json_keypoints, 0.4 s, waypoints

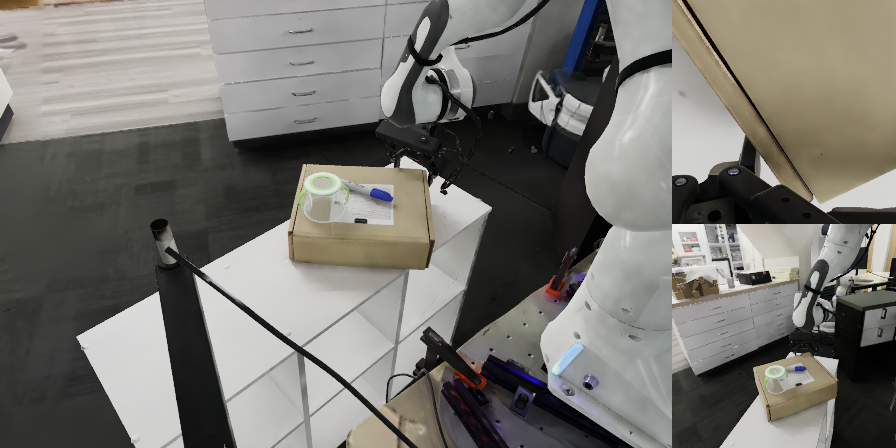R 551 -189 65, 0 2 -100, 94 33 0, 87. Camera -82 502 769, 59 -43 -68, -59 -81 0
{"arm": {"points": [551.6, -190.5, 185.0, 500.8, -206.6, 64.8, 602.0, -170.7, 65.2]}}

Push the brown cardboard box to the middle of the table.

{"arm": {"points": [545.0, -134.1, 187.4, 494.3, -150.5, 67.1, 596.6, -117.0, 67.6]}}
